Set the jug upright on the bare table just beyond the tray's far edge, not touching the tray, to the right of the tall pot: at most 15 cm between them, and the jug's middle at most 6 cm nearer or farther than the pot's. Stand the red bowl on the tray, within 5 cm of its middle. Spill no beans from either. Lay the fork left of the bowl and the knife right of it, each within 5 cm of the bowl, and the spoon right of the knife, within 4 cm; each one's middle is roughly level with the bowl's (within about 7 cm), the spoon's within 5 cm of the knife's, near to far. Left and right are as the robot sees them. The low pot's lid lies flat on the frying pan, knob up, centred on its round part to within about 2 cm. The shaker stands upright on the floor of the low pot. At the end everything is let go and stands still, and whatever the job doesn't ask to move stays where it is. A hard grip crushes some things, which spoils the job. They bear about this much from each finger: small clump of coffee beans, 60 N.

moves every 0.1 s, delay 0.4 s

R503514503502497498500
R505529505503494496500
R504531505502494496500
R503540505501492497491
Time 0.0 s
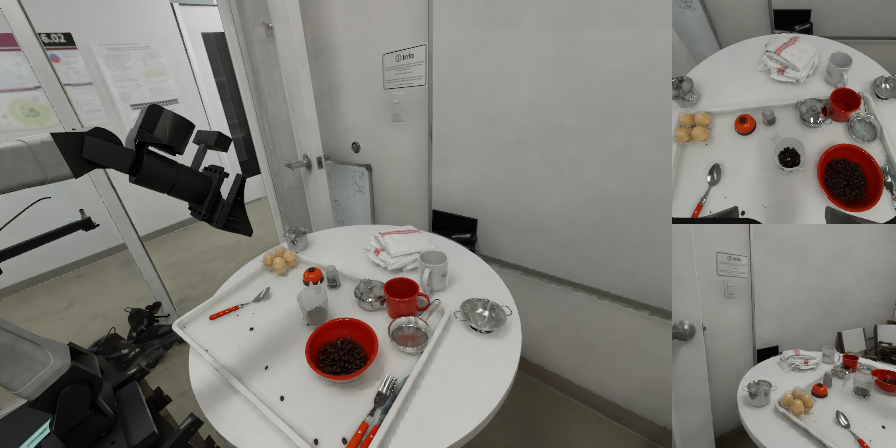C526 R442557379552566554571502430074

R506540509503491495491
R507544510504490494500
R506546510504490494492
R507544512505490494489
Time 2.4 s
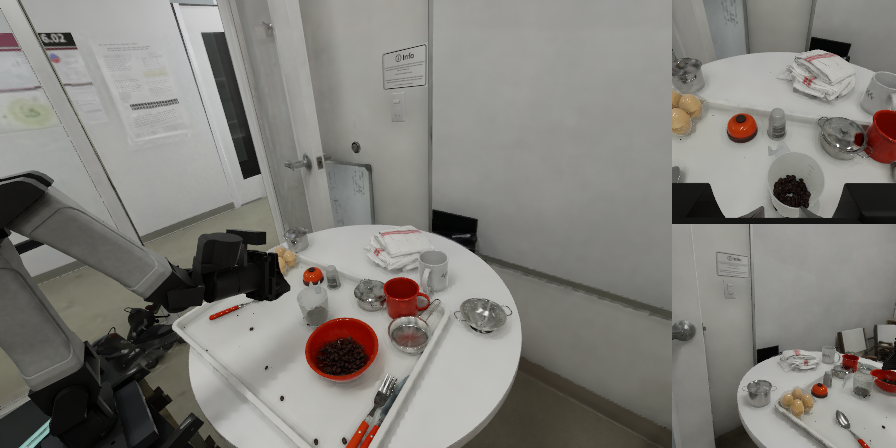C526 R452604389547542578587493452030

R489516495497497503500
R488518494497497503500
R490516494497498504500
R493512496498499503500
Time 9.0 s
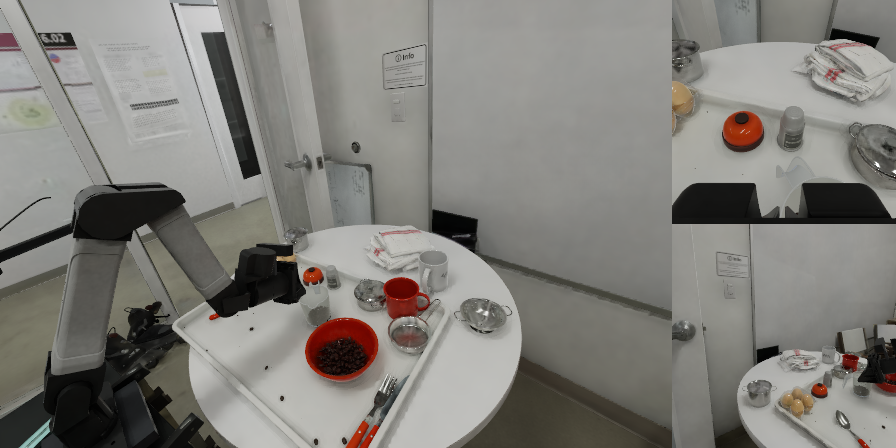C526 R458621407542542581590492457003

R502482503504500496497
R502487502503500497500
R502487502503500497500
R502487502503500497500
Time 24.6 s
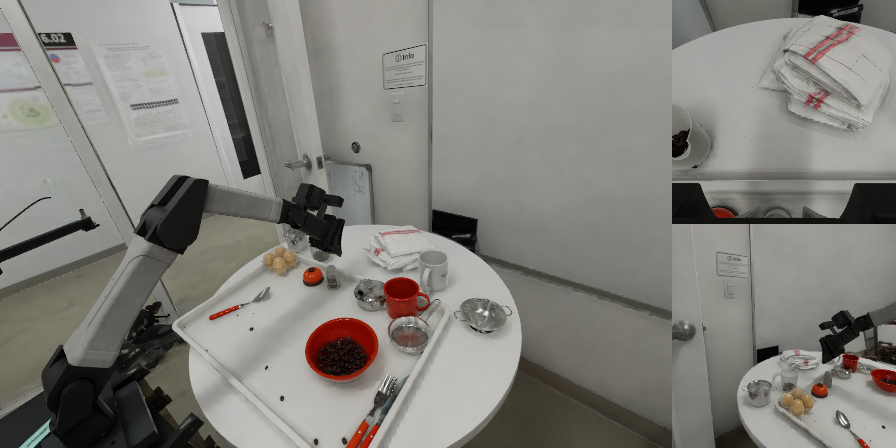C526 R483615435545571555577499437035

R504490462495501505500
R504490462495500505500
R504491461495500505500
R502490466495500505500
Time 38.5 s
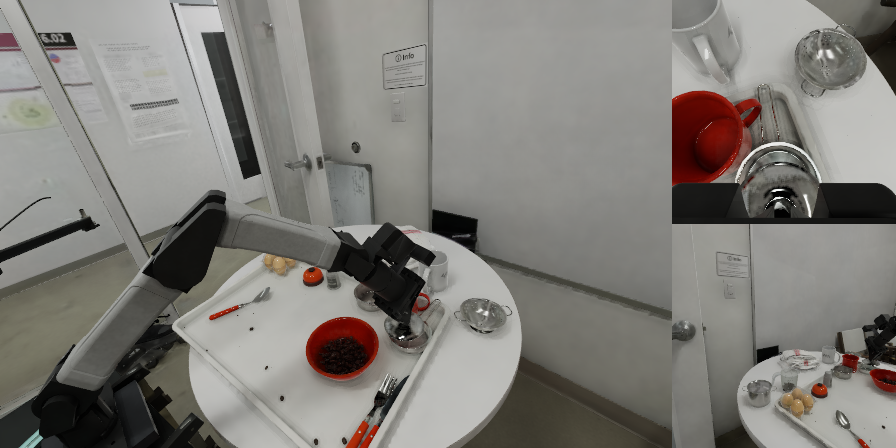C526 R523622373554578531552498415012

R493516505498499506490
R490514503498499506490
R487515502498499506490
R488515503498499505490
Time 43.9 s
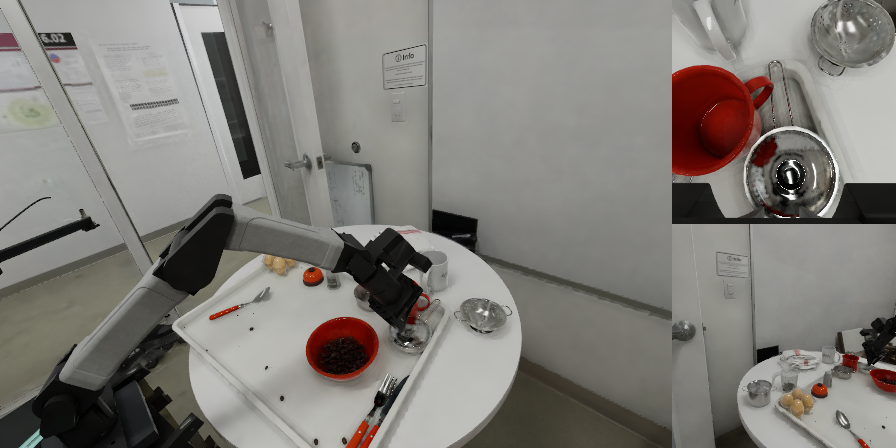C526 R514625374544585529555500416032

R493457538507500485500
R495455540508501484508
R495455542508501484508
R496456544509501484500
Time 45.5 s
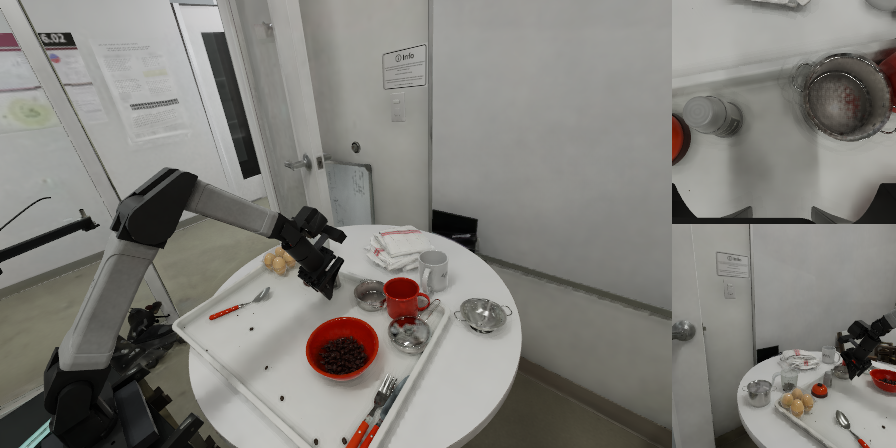C526 R470626408537588529566498425050

R511465530511500491507
R510466531511500491500
R510466532511499491500
R508469531510499492500
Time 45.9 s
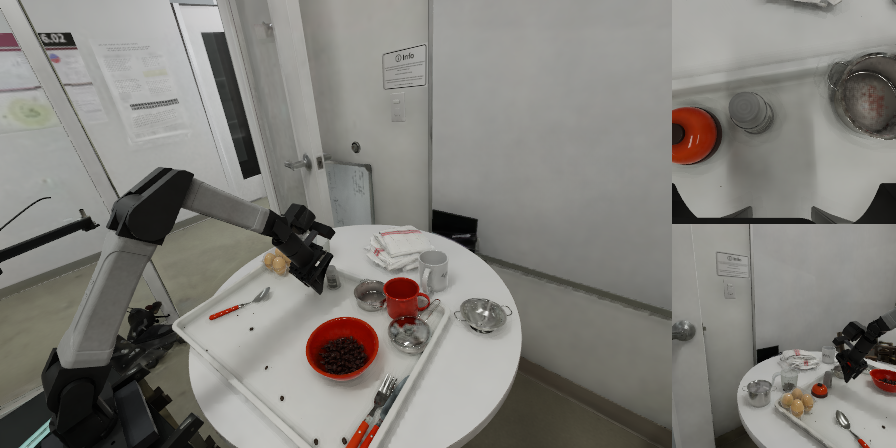C526 R464626413537588530567497426053

R508471530509499492500
R507473529509499493500
R506476527508499494500
R507479522507499495500
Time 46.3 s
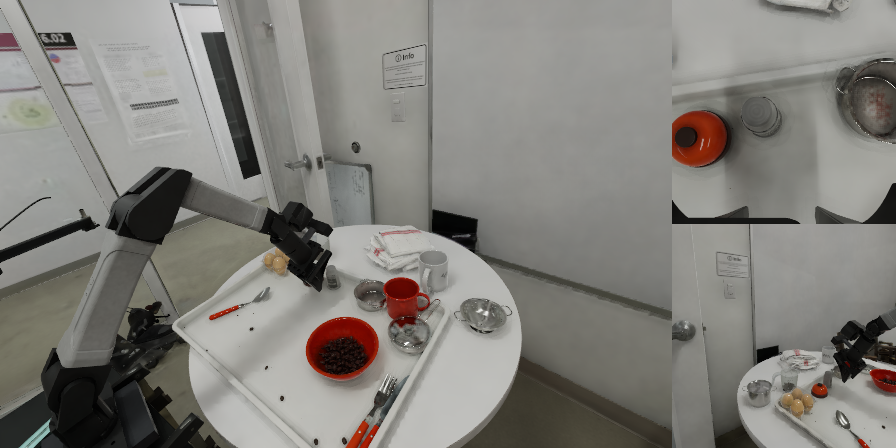C526 R463625416537587532568498426057

R508481519507500495500
R508482517506500495500
R507483516506500495500
R507483516506500495500
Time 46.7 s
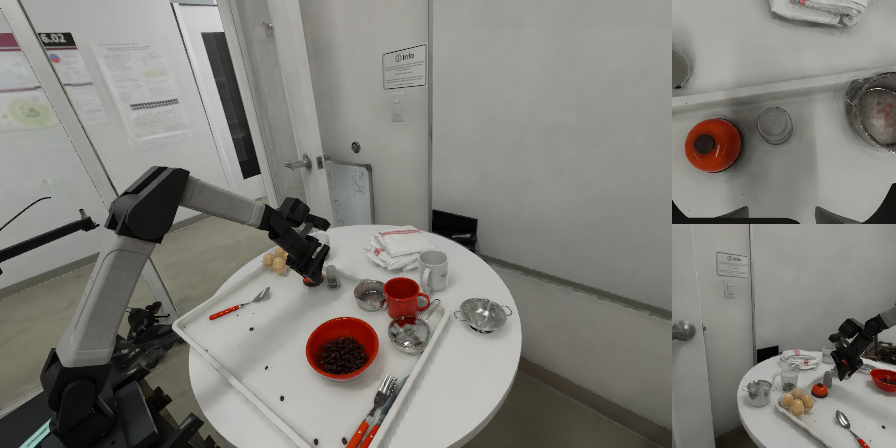C526 R463622420538586534569499427057

R508483517507500495500
R508484516506500495500
R507486513506500495500
R507488510505501496500
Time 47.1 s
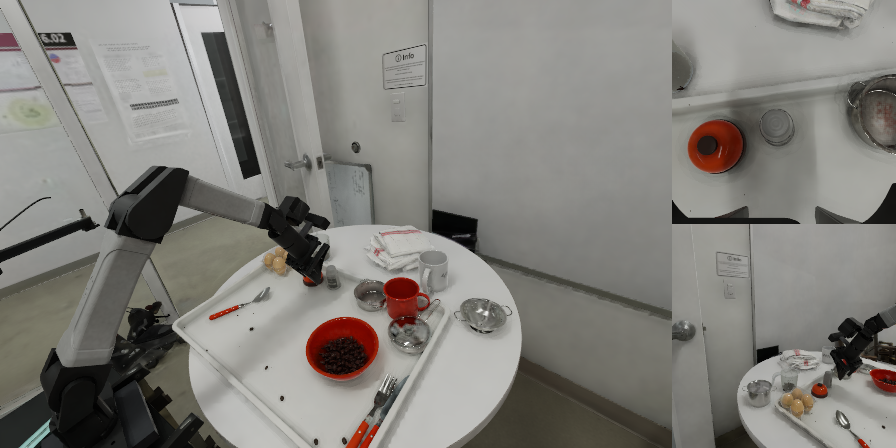C526 R463622420538586534569499427057

R506491507504501497500
R505492504503501498500
R504493503
R503494502
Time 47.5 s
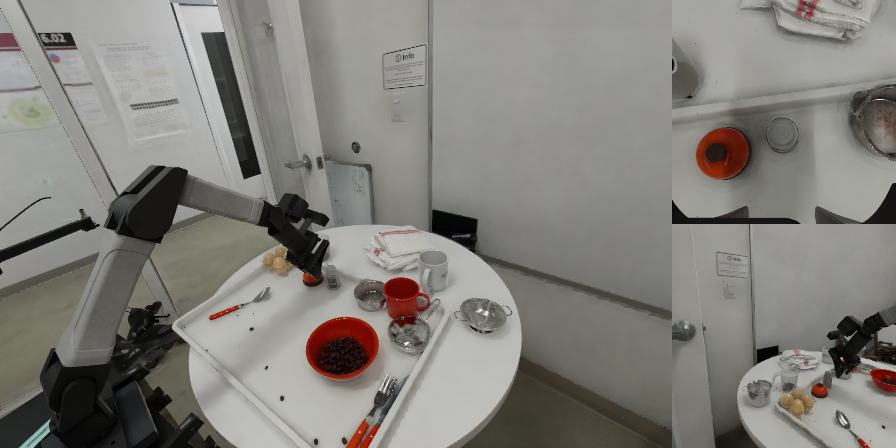C526 R464620423540584537569499428057

R502494501
R501495500
R501495500
R501496500
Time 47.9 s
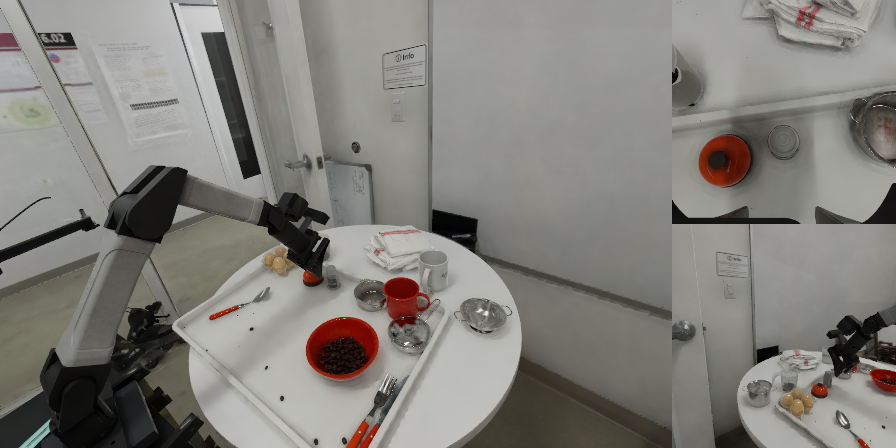C526 R464620424541583538569500427057

R501496500
R501496500
R501496500
R501496500
R501496500
R501497500
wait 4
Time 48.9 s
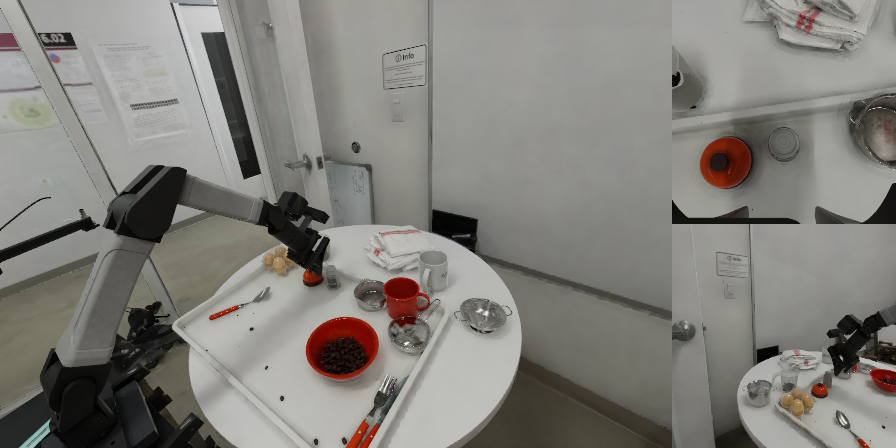C526 R465619424541582539568500427057

R509507505
R519513511
R524522516499500500500
R519541511495500502500
R510559500491499506500
R501560492489499507500
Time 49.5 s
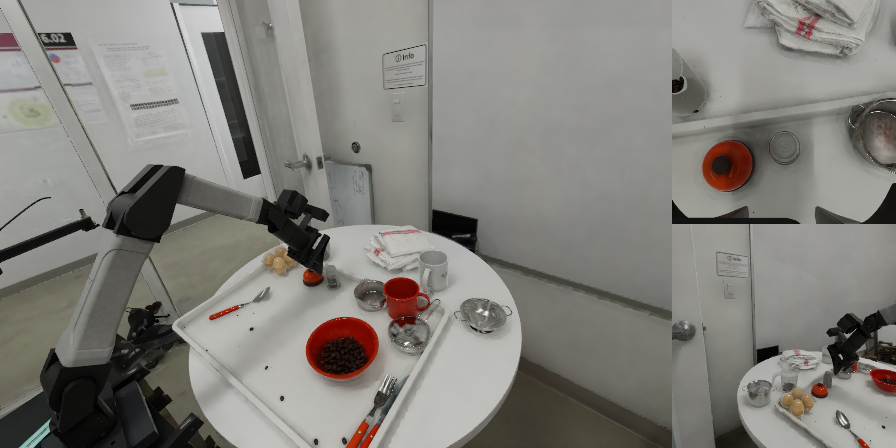C526 R467614428544579542568501427057

R498554491490499507500
R498545491491498506500
R499541493492498505500
R498543491491498506500
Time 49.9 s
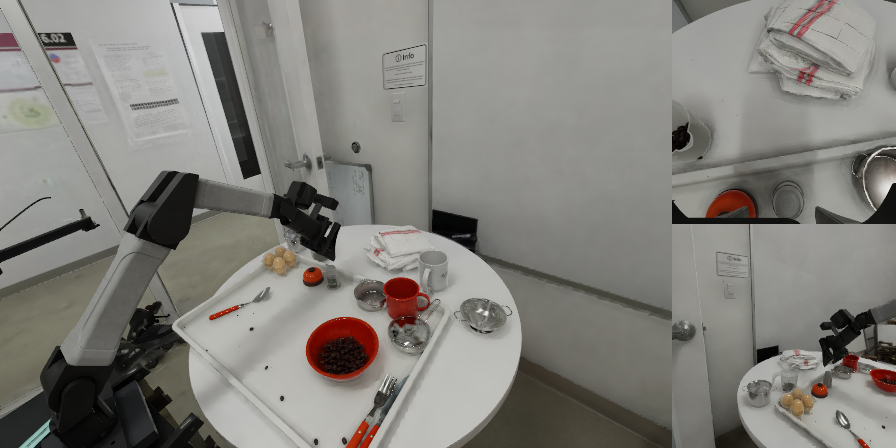C526 R476617435547576545567502426057

R496546489491498506500
R494548487490498507500
R493549486490498507500
R492547486490498507500
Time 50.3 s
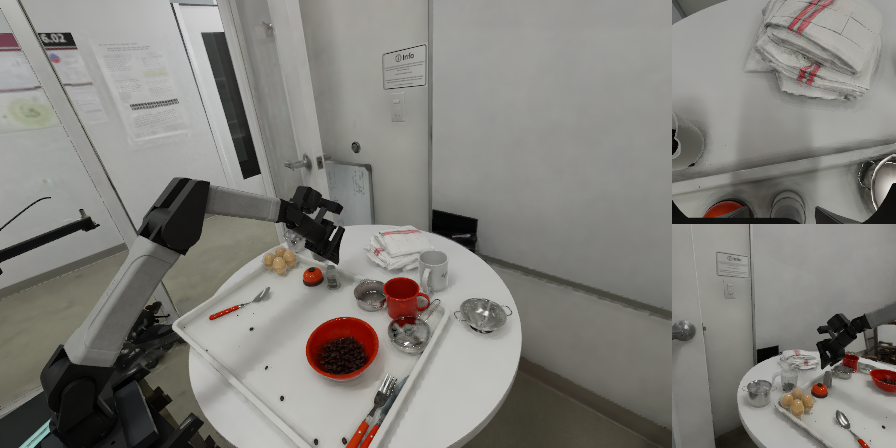C526 R478619438548575545567502426057

R491546484489498507500
R490544484490498507500
R490542483490498507500
R490541483490498507500
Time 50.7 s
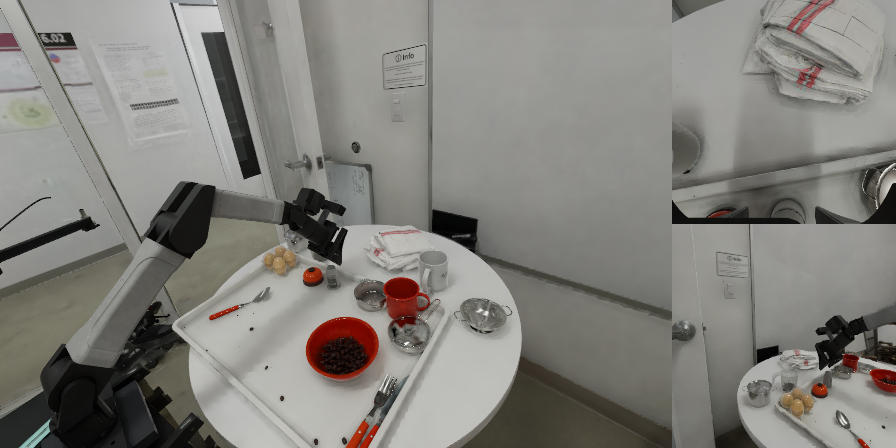C526 R479621438547576545567502426057

R490541483490498507500
R490541483490498507500
R489541483490498507500
R489539484491498507500
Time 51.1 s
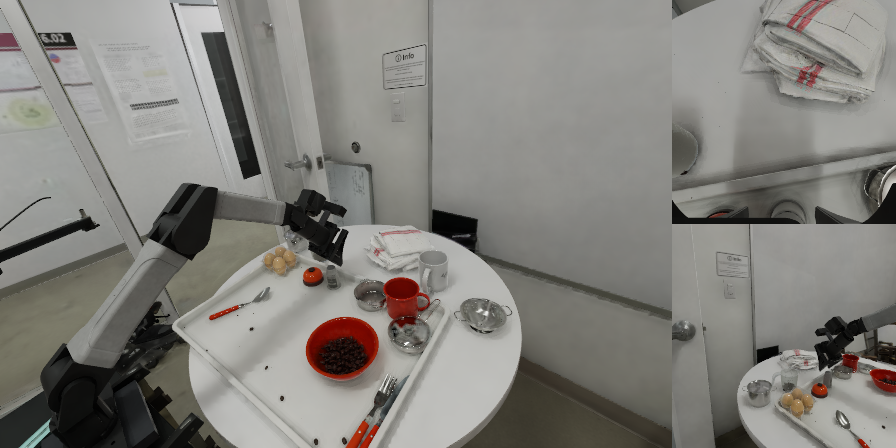C526 R479622439547576545567502426057

R491528487493498505500
R494513494497499503500
R498501500
R500497503
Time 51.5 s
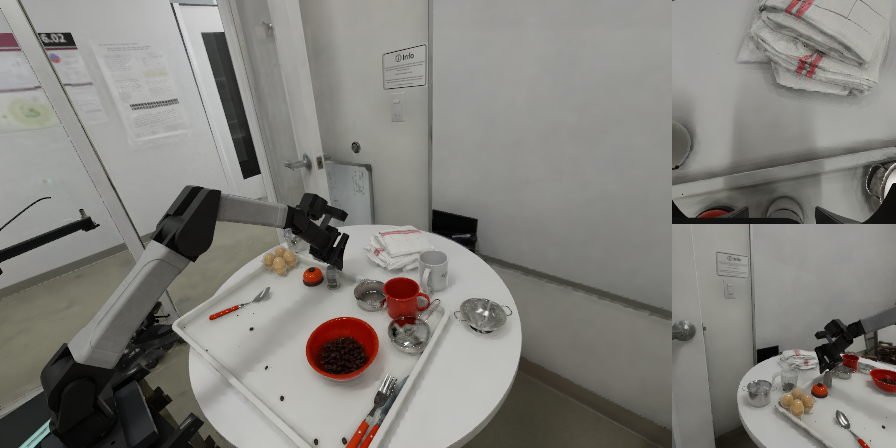C526 R478629436544580540568500426057

R500497503
R500497503
R500497503
R500497502
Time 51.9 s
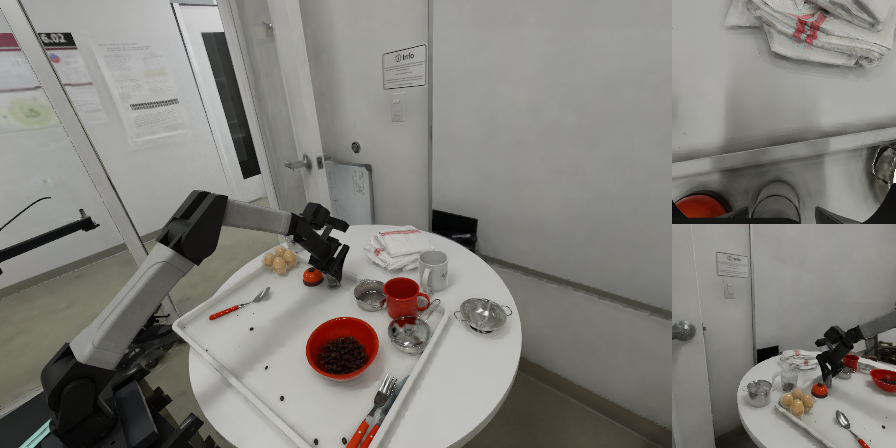C526 R477633433542583537568498427057

R500497503
R500497502
R500497502
R500497502
R501496503
R502495504
R502495504
R502495503
R501495502
R501496502
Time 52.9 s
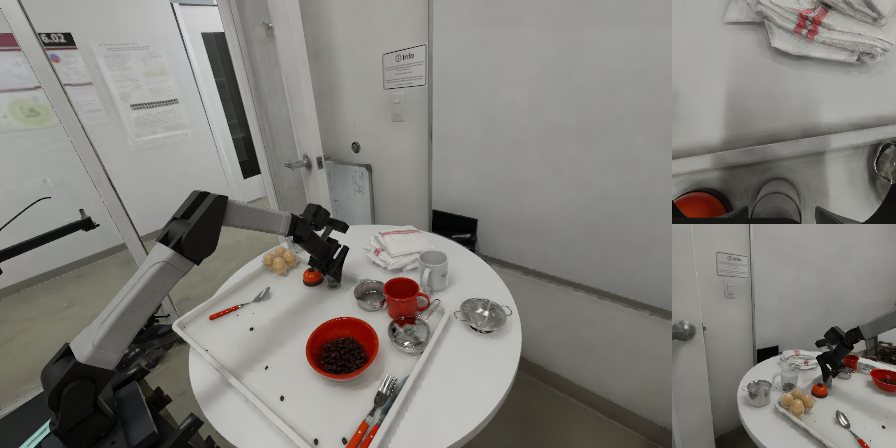C526 R476634433541583537568499427057

R501496501
R501496501500500500460
R501496501500500500460
R501496501500500500460
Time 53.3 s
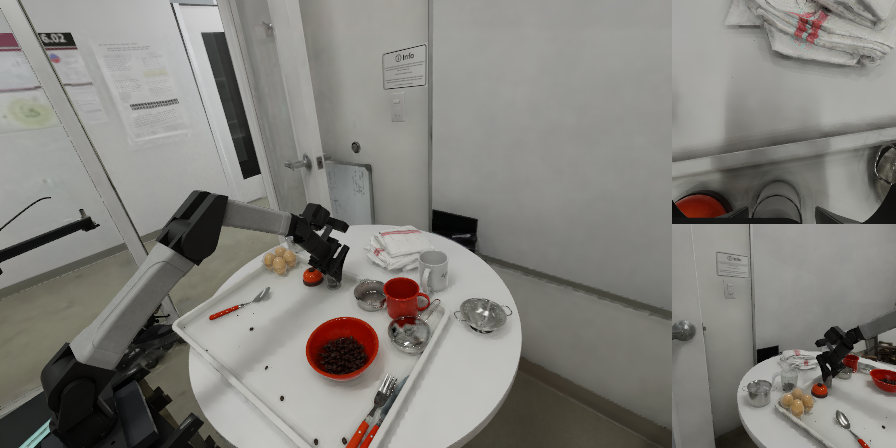C526 R477633434542583538568499427057

R501496501500500500464
R501497501500500500464
R501497501500500500464
R502490502501500499490
